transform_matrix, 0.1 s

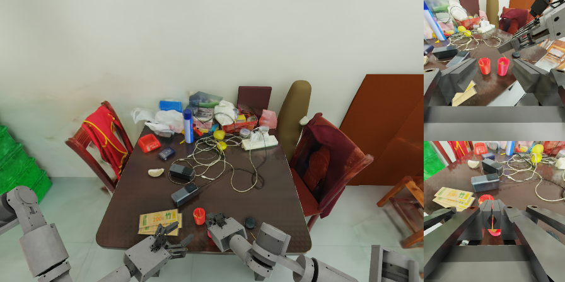R 485 3 136, 68 33 -65, 43 -90 -2, 1. L 414 104 172, 68 -57 -45, -64 -77 0, 60. Base. Camera 105 -1 900, 73 0 -68, -1 -100 0
right matrix: 0.595 0.430 0.679 0.485 0.270 -0.903 0.335 0.003 0.757 -0.015 -0.653 0.136; gripper: 0.001
left matrix: 0.349 -0.643 0.681 0.414 -0.291 -0.766 -0.574 0.104 0.891 0.002 -0.455 0.172; gripper: 0.060
base: 0.000 0.000 0.000

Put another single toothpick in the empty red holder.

right matrix: 0.566 0.428 0.704 0.483 0.255 -0.904 0.344 0.002 0.784 -0.016 -0.621 0.129
left matrix: 0.350 -0.642 0.682 0.414 -0.291 -0.766 -0.573 0.104 0.891 0.002 -0.455 0.172; gripper: 0.062
base: 0.000 0.000 -0.001
